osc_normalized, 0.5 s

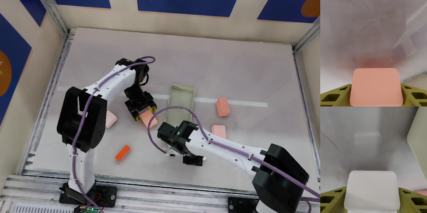R 180 -86 32, 5 -36 -93, 100 -4 7, 46. L 318 128 34, -31 -31 -90, 60 -79 7, 46. Camera 40 59 802, 38 2 -92, 8 -100 1

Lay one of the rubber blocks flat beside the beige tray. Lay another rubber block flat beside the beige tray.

[-0.002, 0.001, -0.020, -0.012, 0.000, 0.005, 0.34, -0.001, -0.001, -0.030, -0.001, 0.013, 0.005, 0.34]
